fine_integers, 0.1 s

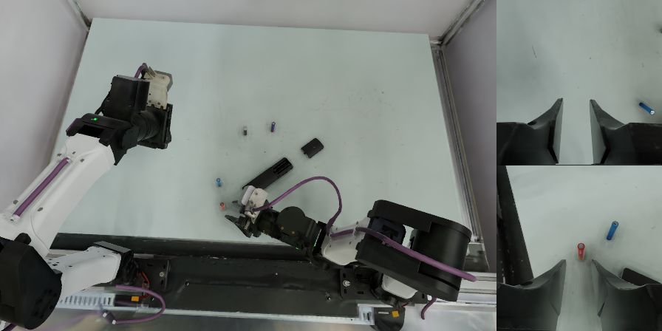R 155 60 50, 38 89 -25, 92 -39 1, 34. L 313 240 128, 57 -12 -81, -20 -98 0, 33. Camera -27 21 821, 36 1 -93, 5 -100 1
15515,5950,5044,-17140,-11407,-13409,3386,31309,23994,12762,29174,-3003,9410,3331

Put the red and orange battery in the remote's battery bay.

16174,6984,4652,-17162,-11418,-13391,3420,31309,23994,12762,29174,-3003,9410,3396
